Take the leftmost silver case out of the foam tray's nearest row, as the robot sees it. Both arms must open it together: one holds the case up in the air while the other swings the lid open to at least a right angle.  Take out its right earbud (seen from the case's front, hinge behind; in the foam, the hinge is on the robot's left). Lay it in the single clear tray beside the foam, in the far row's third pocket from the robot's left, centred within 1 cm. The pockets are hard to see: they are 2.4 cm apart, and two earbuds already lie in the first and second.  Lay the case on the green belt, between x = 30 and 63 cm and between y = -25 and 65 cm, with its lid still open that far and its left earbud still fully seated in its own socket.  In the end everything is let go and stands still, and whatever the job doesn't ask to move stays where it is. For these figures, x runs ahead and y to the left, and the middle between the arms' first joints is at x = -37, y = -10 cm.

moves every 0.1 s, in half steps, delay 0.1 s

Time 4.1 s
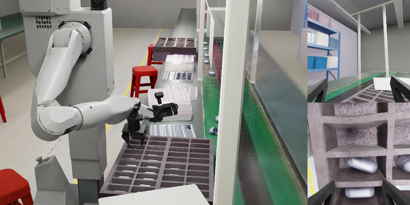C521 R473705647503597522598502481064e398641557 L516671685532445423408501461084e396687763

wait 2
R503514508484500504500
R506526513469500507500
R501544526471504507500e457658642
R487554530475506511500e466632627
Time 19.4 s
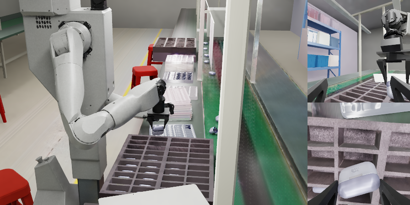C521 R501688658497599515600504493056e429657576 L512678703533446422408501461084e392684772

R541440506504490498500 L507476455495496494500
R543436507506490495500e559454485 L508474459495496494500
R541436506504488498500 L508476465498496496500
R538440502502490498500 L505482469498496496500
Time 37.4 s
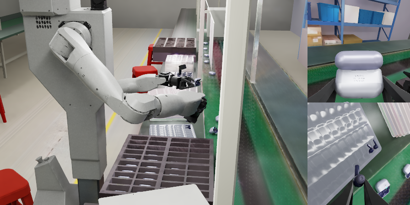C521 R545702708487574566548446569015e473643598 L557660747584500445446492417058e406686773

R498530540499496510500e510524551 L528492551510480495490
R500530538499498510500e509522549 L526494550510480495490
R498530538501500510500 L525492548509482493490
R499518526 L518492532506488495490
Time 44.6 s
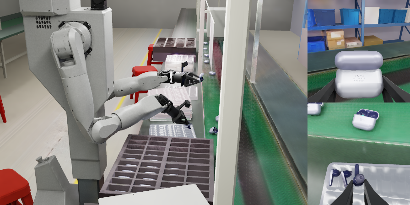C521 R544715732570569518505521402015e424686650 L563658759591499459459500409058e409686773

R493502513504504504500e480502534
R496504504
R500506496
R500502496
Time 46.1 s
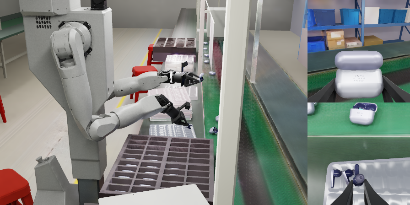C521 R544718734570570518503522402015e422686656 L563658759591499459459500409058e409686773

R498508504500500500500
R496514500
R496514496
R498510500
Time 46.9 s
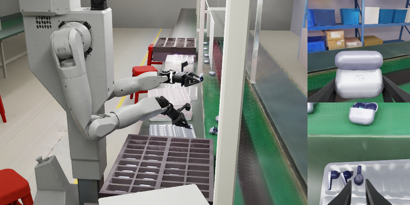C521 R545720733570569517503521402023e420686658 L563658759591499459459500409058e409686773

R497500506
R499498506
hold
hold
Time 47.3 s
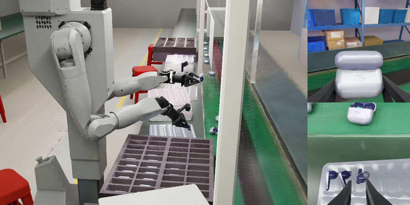C521 R545720733570569518503522402020e420686658 L563658759591499459459500409058e409686773

hold
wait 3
R496474500496484502500
R494448503492468505500
R502456498492462505500
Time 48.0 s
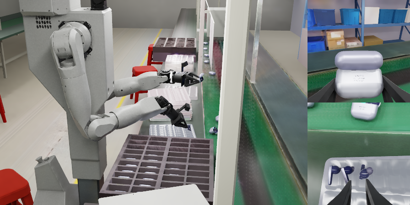C521 R540719736565573524514519403020e422686655 L563658759591499459459500409058e409686773

R519474488494464503500
R516498484490464505500
R512512481489464505500e583474410
R511508487490462505500e592464405
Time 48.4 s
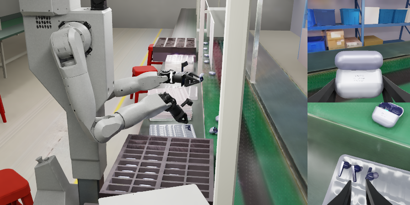C521 R542716736554575537538517409020e433683643 L563658759591499459459500409058e409686773

R518498480490460505500e600454406
R527494471488462503505e605444414
R531490470486462502505e608434420
R526492477488460503500e609424428
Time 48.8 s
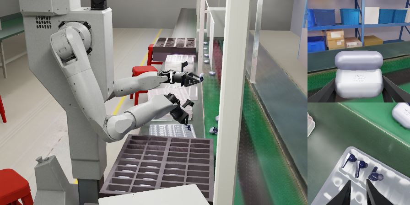C521 R542716735541579546559515421023e448675630 L563658759591499459459500409058e409686773

R522494481489458505500e612414435
R524494481489456505500e616404441
R528490481489454505500e619392449
R530488479489452505500e622380458
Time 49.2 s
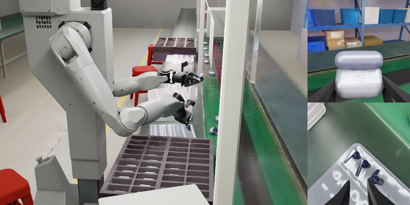C521 R542718736526583550576515436024e464664621 L563658759591499459459500409058e409686773

R530488479489448507500e623370470
R529486485489444507500e623364486
R529484489489440507500e619362503
R529482487487438506500e613364518
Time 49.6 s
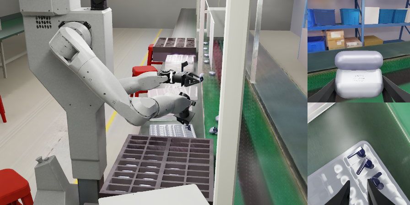C521 R542719735511585552587517454024e477650619 L563658759591499459459500409058e409686773

R529480489487436506500e602374533
R529480489485436508500e590388546
R531480487485438506500e573406556
R533480488487444506500e557428562
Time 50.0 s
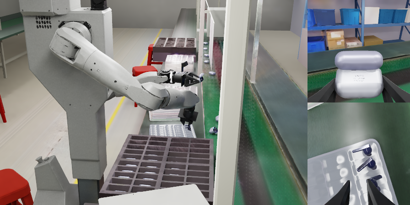C521 R543719733489588546597520485024e489637624 L563658759591499459459500409058e409686773

R528480497488452503500e539450564
R521484506494476501500
R509492507
R496500504
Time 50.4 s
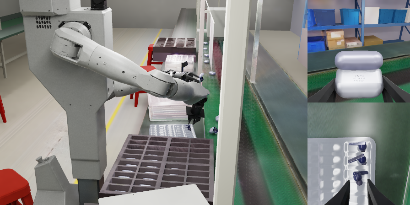C521 R548716733479590538598521505024e495629632 L563658759591499459459500409058e409686773

R498502498
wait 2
R496510500
R494518499
R492522501e480538500
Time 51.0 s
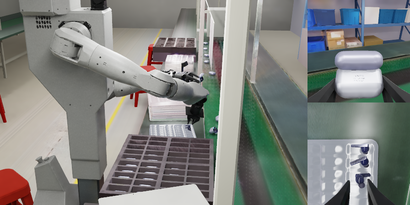C521 R546717733478590539598522505024e494631633 L563658759591499459459500409058e409686773

R494520499e476544501
R490520501
R491524495
R503514494
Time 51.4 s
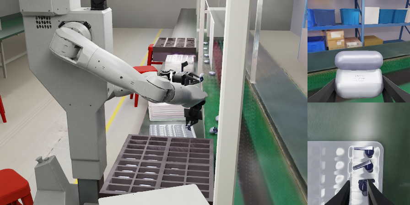C521 R545721734477589539597522506024e492636633 L563658759591499459459500409058e409686773

R504510498e486522504
R502510500e484526504
R494512503
R494512499
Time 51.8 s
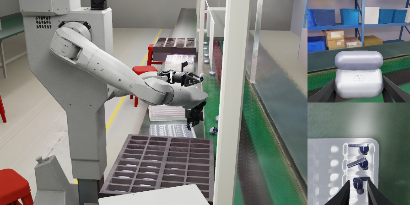C521 R546722733478589539598521505024e490639634 L563658759591499459459500409058e409686773

hold
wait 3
R500496498
R497494494500502498500
R495496494
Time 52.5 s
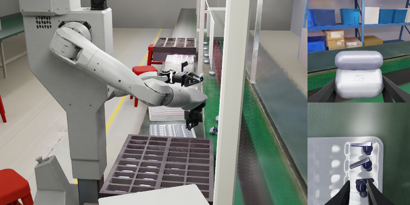C521 R545723733478590539597522505024e490639634 L563658759591499459459500409058e409686773

R491498495
R491500495
R490498497e489514491
R494500497e489514495
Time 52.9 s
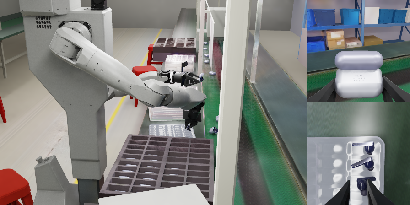C521 R544722732480590538598520504024e489640632 L563658759591499459459500409058e409686773

R492506499
R494504497
R498502496
hold
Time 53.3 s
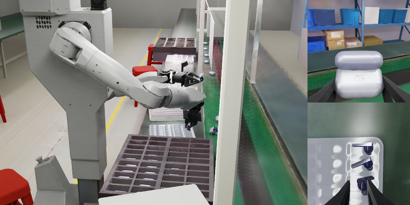C521 R544722733480590539598520504024e488641632 L563658759591499459459500409058e409686773

hold
hold
hold
hold
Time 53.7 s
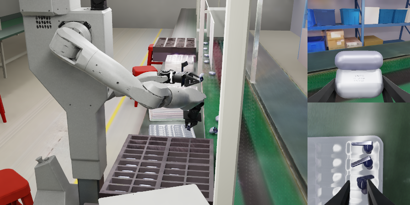C521 R544722732480590539598520504024e488641632 L563658759591499459459500409058e409686773

hold
R505496506
R511494509
R513494509502498500500
R505500510
R500506504
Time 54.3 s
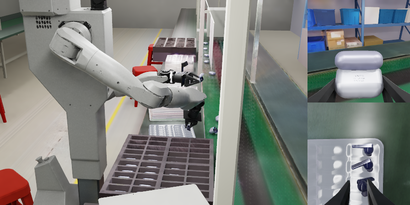C521 R544721733479590539598521505024e488641633 L563658759591499459459500409058e409686773

R498512502
R498510502
R498510504
R501508506
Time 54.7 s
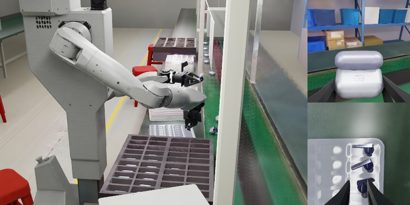C521 R544723733478589539598522505024e488641633 L563658759591499459459500409058e409686773

R501506506
R500504504
hold
hold
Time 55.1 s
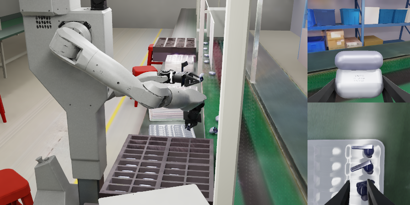C521 R544723734478589539598522505024e488642634 L563658759591499459459500409058e409686773

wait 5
R504498498
R507496493498500500500
R511494489
R513494487
R511494491500500498495
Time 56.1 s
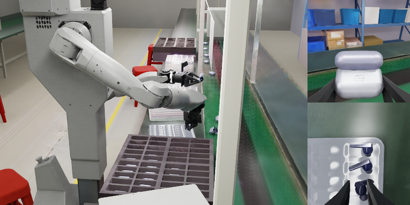C521 R544724733478590539597522505024e488642634 L563658759591499459459500409058e409686773

R508496495500500498495
R506496495500500500495
R506496495500500500495
R506496495500500500495
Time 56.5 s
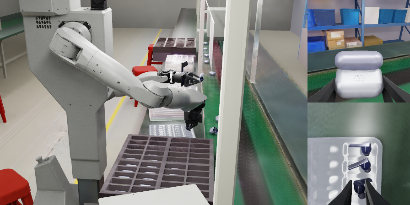C521 R545723733478590539598521505016e488641634 L563658759591499459459500409058e409686773

R504496498
R504498498
R504498498
hold
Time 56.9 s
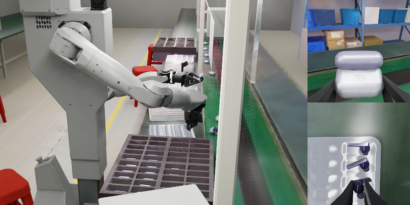C521 R545723733478590539598521505015e489641634 L563658759591499459459500409058e409686773

R500500500500500500495
R500500500500500500495
R500500500500500500495
R500500500500500500508
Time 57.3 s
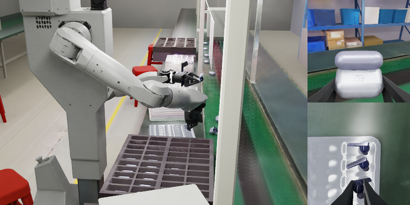C521 R545723732478590539598521505014e489641634 L563658759591499459459500409058e409686773

hold
hold
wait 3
R500488500500502500500
R502474500
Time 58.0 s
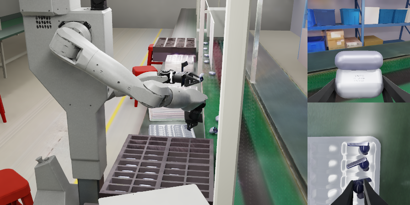C521 R546723732478590539598521505014e488641633 L563658759591499459459500409058e409686773

R498484496502510496500
R494494503503518490500
R486508504503518488500
R474518499501520490500
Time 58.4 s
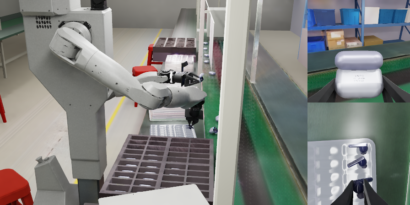C521 R547719732489590541599514496014e486643628 L563658759591499459459500409058e409686773

R474514503502524486500
R480508502503514492500
R482508500
R492502501
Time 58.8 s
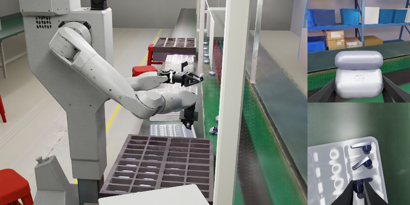C521 R543722732499590543599508486014e481649624 L563658759591499459459500409058e409686773

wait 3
R503500506
R507498509
R505496511
R503498510
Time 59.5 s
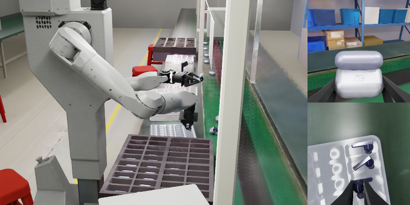C521 R544722733499590543599508486014e481649625 L563658759591499459459500409058e409686773

R503502506500498500500
R502502504500498500514e510488503
R504498504500498498506e510488501
R504494504
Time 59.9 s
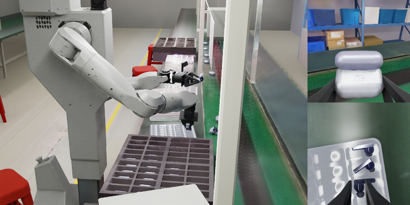C521 R543722734497591542599509487024e482648626 L563658759591499459459500409058e409686773

R504496502
R502498502
R502498502
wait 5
R501482494 L500500498500500500508
R501462488500502502500
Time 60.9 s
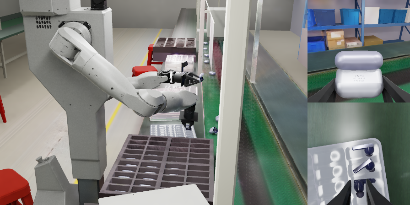C521 R544722734498591542599508487020e483647624 L563658759591499459459500409058e409686773

R504440477
R507432469
R503458475e514466466
R490474461504500498500e498476446
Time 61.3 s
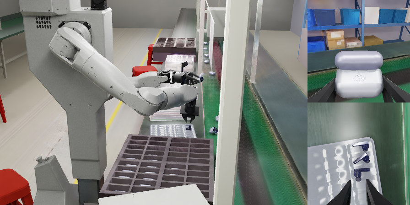C521 R545710730498590543599509486020e483643618 L563658759591499460460500409058e409686773

R478476444507498493500
R471482437510498495500
R474488428508502495500
R474484430509502493500
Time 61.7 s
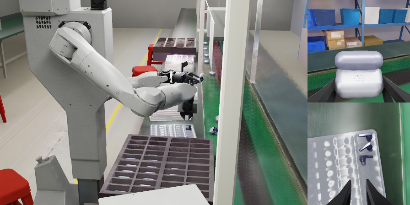C521 R542705721503588548599504487020e480640605 L563658759591499460460500409059e409686773

R468480429511498493500e462480410
R478492450506500497500e479476440
R484490447504500498500 L508520479502500504500
R481476452509500493500 L516540458503498510500
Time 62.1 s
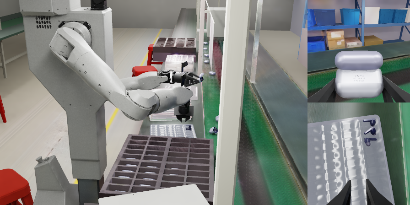C521 R537703711505585553599501488020e473638591 L564659758592500461461501408059e409686772

R473472439511500493500 L520550441501500512500
R484488441506502495500 L515536456499500510500
R478492444506500495500 L518534466501498508500
R472484445509498493500 L522542461505496510500
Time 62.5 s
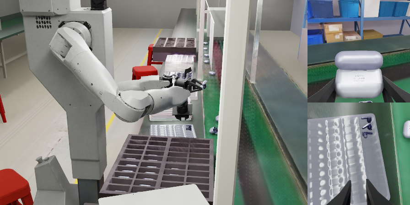C521 R534697701510580559599496488020e466635580 L567667749592507461461500408059e412687768

R465480433510498495500e446472429 L524550447503498512500
R480492444e462478450 L516534458501500508500
R484486447506502495500 L517530468501498506500
R476476448511500493500 L520540464503496510500
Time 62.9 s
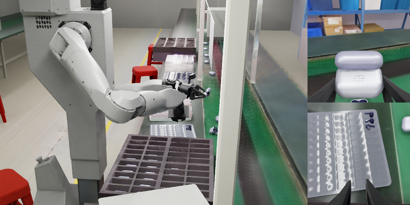C521 R529693692513577563599493489020e457631570 L571675740592513463463499407059e415688763

R468474433511498493500 L525548451505496511500
R480494444 L516532458501500508500
R480492448506502495500 L516530466501498508500
R474480449509500493500 L520542464503496510500
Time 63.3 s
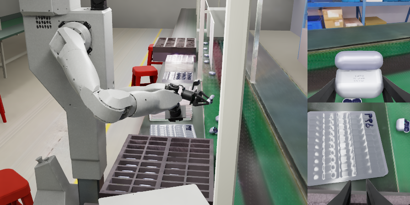C521 R526689682516571568599488489020e448627561 L575682733592520465465499406059e418688758

R466478431509500493500 L525548449505496510500
R480492444 L513532456501500508500
R480490448506500497500 L514530464501500508500
R474480449510498495500 L520538466503496510500
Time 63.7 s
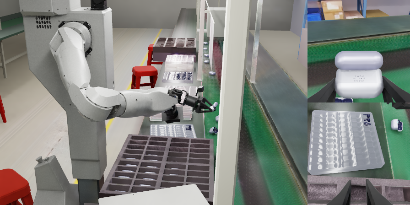C521 R522685672519566572598484489020e438622554 L578690724591526467466499406059e422688753

R468476433511500493500 L527548453503496512500
R480492446 L513530454501500508500
R489504475 L514530458501500508500e523496491
R494502501 L522538461503498508500e529496493
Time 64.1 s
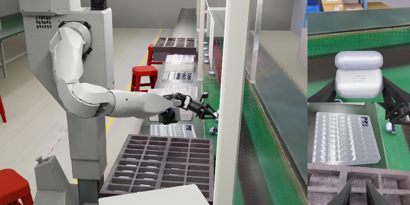C521 R519682663522562575597480487020e430618549 L582697716590532470469499405059e427687748

R494502505 L527550457505498511500
R494502503 L517530470503498508500
R496502502 L513534474503498510500
L514554478504496514500e527494493
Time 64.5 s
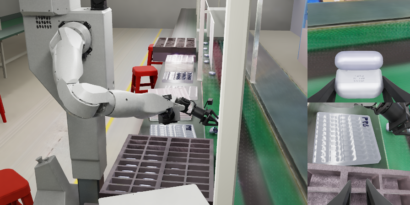C521 R518682663522562575597481488020e430618549 L586705710588538472470500404059e432686746

L512554483506496513500e526496501
L510548483503498512500
L513544493505496510500
L515542494505496510500
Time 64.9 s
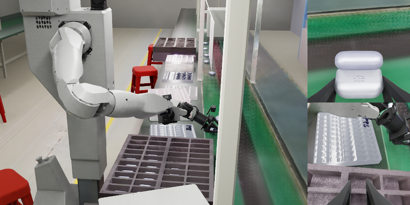C521 R518682663522562576597481488020e430618550 L588715706586546477473500404059e436685744

L507534487503498508500
L505526491501498506500e517496508
L505524493e518498514
L506522497
